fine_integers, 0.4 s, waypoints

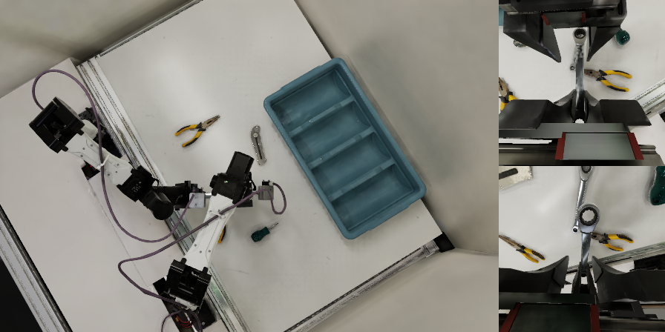R 271 -77 104, 6 -2 -100, -48 -88 -1, 51. L 201 -49 81, 73 -41 -54, -51 -86 -4, 19. Camera 294 -176 1340, 6 10 -99, 85 -52 0
27073,-7741,10418,30374,-7772,1002,5057,20079,-4919,8090,24794,-7048,13689,1865

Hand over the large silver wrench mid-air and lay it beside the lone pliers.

28974,-9477,13142,30182,-7688,651,5020,20366,-5126,9194,24510,-6698,13937,0
